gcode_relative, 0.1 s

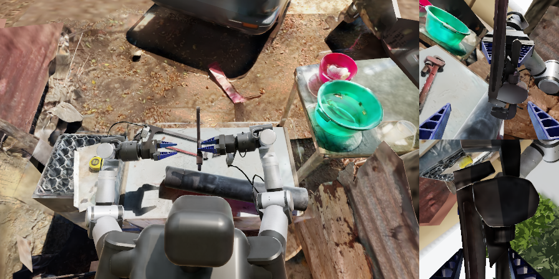R 438 2 309, -12 98 -19, -82 1 57, 47. L 435 119 291, 18 -98 -4, -76 -17 63, 83. Camera 23 -49 1208, 45 1 -89, 3 -100 0

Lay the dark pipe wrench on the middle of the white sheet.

T1 G91 G1 X0.0 Y0.0 Z0.0 A0.0 B0.0 C0.0 S32.1
T2 G91 G1 X0.3 Y-11.5 Z3.4 A-1.6 B-0.7 C-0.8 S84.2
